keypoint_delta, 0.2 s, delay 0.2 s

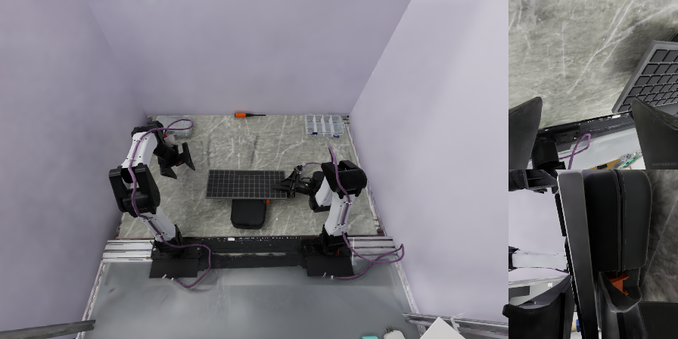R 111 880 435, -94 12 33, 9 99 -9, 21. L -288 828 484, 34 93 12, 90 -36 27, 88. Camera 955, 2 86 51, 100 -2 0

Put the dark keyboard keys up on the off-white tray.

R495499511505512506502484510 L500500500504498501496502499
